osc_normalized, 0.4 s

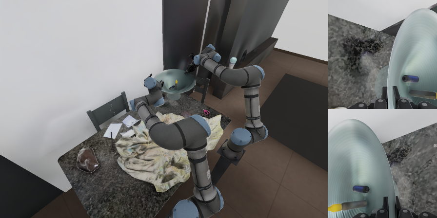R 689 -574 288, 34 63 -70, -1 -74 -67, 11. L 689 -224 291, 33 -62 -71, 0 -75 66, 11. Camera -23 463 1066, 49 -50 -72, -72 -69 -1

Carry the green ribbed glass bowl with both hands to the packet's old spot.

[-0.001, -0.002, -0.001, 0.000, 0.000, 0.000, 0.99, -0.001, -0.002, 0.002, 0.000, 0.000, 0.000, 1.00]
